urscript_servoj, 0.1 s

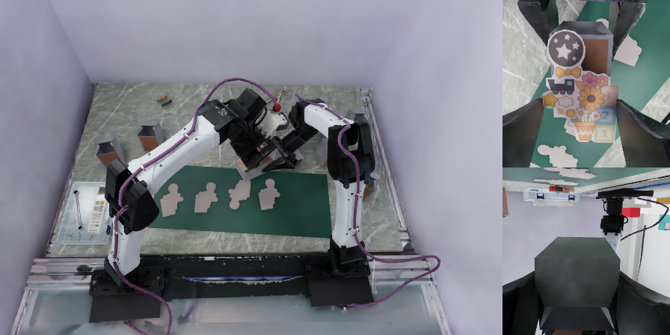R joints 10 126 93 -78 -52 65, 314 -95 126, -35 75 -57, -91 -42 1, 63. L joints -49 115 115 -60 8 13, 297 -56 204, 22 -47 -86, -90 -43 0, 73. Camera -160 24 952, 48 -9 -87, -8 -100 6
servoj([0.1737, 2.1998, 1.6279, -1.3655, -0.9149, 1.1330]) # right
rq_move(73) # right
servoj([-0.8515, 2.0022, 2.0043, -1.0481, 0.1388, 0.2343]) # left
rq_move(43) # left

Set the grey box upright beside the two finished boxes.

servoj([0.1716, 2.1944, 1.6290, -1.3622, -0.9137, 1.1302]) # right
rq_move(105) # right
servoj([-0.8610, 2.0187, 1.9777, -0.9918, 0.1379, 0.2248]) # left
rq_move(60) # left
